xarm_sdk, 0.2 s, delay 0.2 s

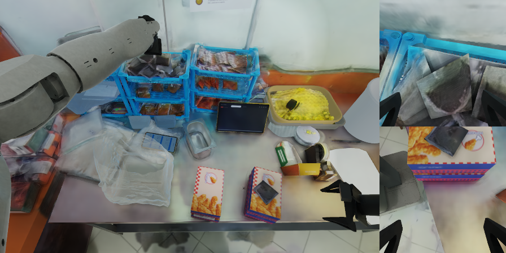R 311 -394 190, 19 58 -79, 95 -30 1, 90. L 897 259 374, 60 27 -76, 20 -96 -18, 88. Base. Head 0 55. Camera 161 60 849, 58 0 -82, 0 -100 0
right.set_servo_cartesian([311.5, -394.1, 189.6, 179.1, -37.4, 72.9])
right.set_gripper_position(848)
left.set_servo_cartesian([896.8, 258.7, 373.9, -166.3, -38.9, 3.1])
left.set_gripper_position(830)
base.move(0.0, 0.0, 0.0)
head.move(0.0, 54.6)

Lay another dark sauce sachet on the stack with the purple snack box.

right.set_servo_cartesian([311.5, -394.3, 189.5, 179.1, -37.4, 72.9])
right.set_gripper_position(850)
left.set_servo_cartesian([904.7, 273.2, 377.1, -165.9, -39.5, 6.7])
left.set_gripper_position(850)
head.move(0.0, 54.7)
